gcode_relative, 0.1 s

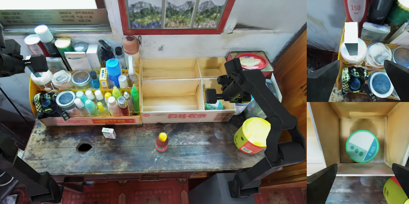R 354 -353 167, 25 1 -97, 1 -100 0, 85. L 415 451 336, 60 10 -79, 16 -99 0, 69. Camera -88 -17 860, 54 -2 -84, -3 -100 1

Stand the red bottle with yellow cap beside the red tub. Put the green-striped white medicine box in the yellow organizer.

T1 G91 G1 X0.0 Y0.0 Z0.0 A0.0 B0.0 C0.0 S86.0
T2 G91 G1 X-2.3 Y-20.8 Z-9.0 A-0.5 B0.7 C-1.0 S69.8
